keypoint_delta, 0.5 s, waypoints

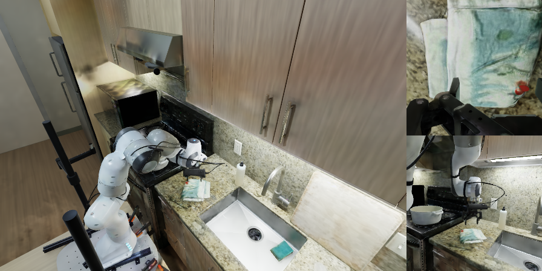R -61 1009 992, -1 100 2, -100 -1 4, 88. Camera 1108, 0 54 84, 100 0 0

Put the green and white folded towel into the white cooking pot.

R505577502501498495501500494
